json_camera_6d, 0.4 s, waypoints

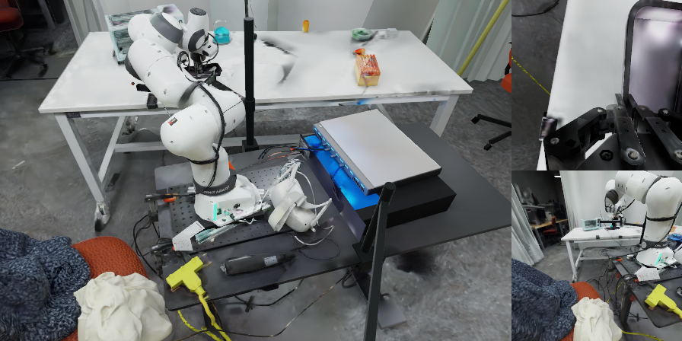R -281 -461 1667, -14 54 83, -30 -82 49, 9. Camera 888, 0 -73 -68
{"arm": {"position": [-0.281, -0.461, 1.667], "rotation": [-0.944, 0.177, -0.279, -0.297, -0.821, 0.487], "gripper": 0.009}}

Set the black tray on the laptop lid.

{"arm": {"position": [-0.182, -0.528, 1.570], "rotation": [-0.941, 0.175, -0.289, -0.301, -0.825, 0.479], "gripper": 0.000}}
